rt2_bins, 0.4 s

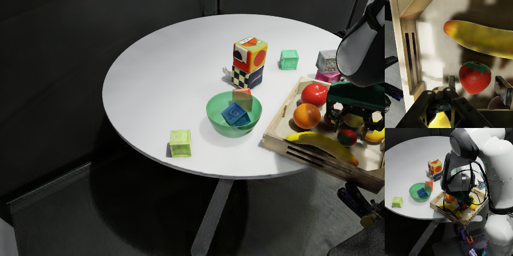R 392 -3 44, -11 -1 -99, 88 46 -10, 59. Camera 137 531 561, 65 -26 -71, -44 -90 -8

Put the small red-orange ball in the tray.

0 170 128 178 128 128 128 86
